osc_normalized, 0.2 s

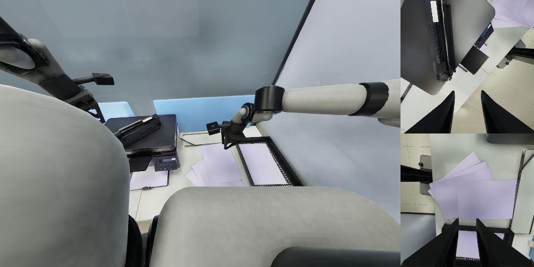R 364 -49 308, -4 23 -97, 99 15 -1, 26. L 354 394 461, 12 -13 -98, -72 -70 0, 40. Base. Camera 62 62 692, 69 0 -72, 0 -100 0

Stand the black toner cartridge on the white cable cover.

[0.000, 0.000, 0.000, 0.000, 0.000, 0.000, 0.42, 0.000, 0.000, 0.000, 0.000, 0.000, 0.000, 0.13, 0.061, 0.009, -0.002]
